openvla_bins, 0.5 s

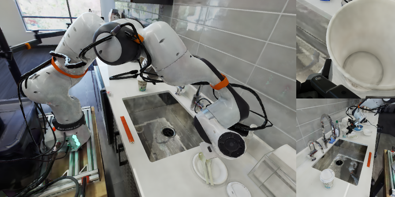R 353 223 711, 35 27 90, 83 35 -43, 88. Camera 628, 6 -82 -56

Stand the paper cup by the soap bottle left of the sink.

128 129 128 128 128 128 222
